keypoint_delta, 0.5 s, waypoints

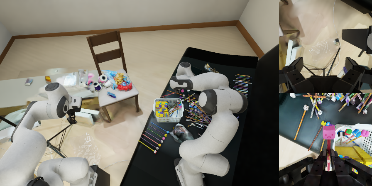R 295 1127 769, -1 100 -1, 1 -1 -100, 7. L -445 937 451, 1 100 -2, 6 -2 -100, 85. Camera 1369, -2 83 56, 100 3 0

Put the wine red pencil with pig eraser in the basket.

R425472432568490503572491516
